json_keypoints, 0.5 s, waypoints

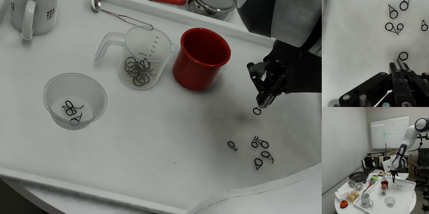R 527 -91 63, 1 0 -100, -33 94 -1, 1. Camera -93 177 705, 64 -11 -76, 14 -95 26
{"arm": {"points": [525.6, -90.4, 183.0, 530.1, -101.0, 63.1, 523.1, -81.0, 62.9]}}

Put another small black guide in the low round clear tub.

{"arm": {"points": [511.4, -73.6, 206.6, 514.1, -83.1, 86.6, 507.3, -63.9, 86.6]}}
